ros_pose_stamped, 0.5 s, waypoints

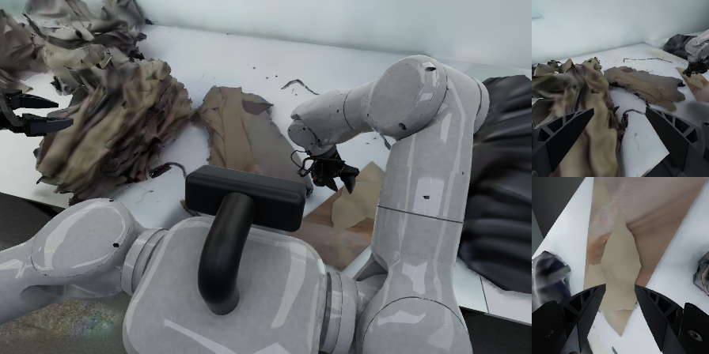R 393 -185 72, -12 -54 -83, 30 78 -55, 45. L 263 519 328, 73 -39 -56, -48 -88 -1, 90. Camera -65 -53 718, 56 14 -82, 24 -97 0
right_pose: {position: {x: 0.3929, y: -0.1853, z: 0.0717}, orientation: {x: -0.164, y: -0.943, z: 0.289, w: 0.015}}
right_gripper: {position: 0.0447}
left_pose: {position: {x: 0.2630, y: 0.5188, z: 0.3283}, orientation: {x: 0.855, y: -0.220, z: 0.457, w: 0.109}}
left_gripper: {position: 0.0898}

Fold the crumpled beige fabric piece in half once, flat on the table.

right_pose: {position: {x: 0.3998, y: -0.1646, z: 0.1276}, orientation: {x: -0.174, y: -0.956, z: 0.237, w: -0.011}}
right_gripper: {position: 0.0449}
